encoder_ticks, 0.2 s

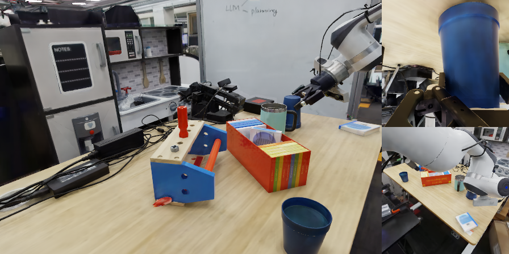R joints -81 70 45 -86 14 134 -113, 589 -377 85, 56 57 -61, -70 72 3, 66. Camera 302 567 360, 61 -70 -36, -76 -64 -5
1125,2847,2554,1073,2208,3571,758,66

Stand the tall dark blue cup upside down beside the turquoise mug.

1125,2847,2555,1073,2206,3571,758,27
